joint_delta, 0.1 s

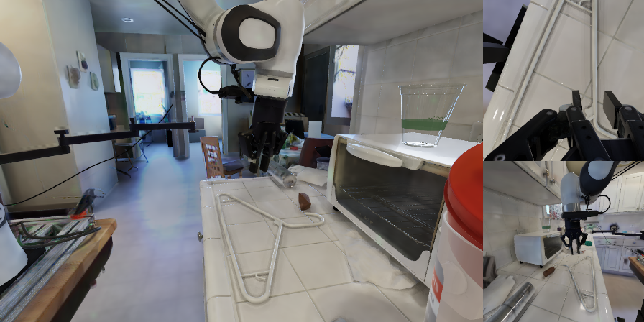R joints -25 15 37 -125 -2 132 76, 517 129 132, -13 11 -99, 89 44 -7, 30. Camera 380 -400 292, 17 95 -26, 98 -18 -1

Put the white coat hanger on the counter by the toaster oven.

R490504503499513494474501
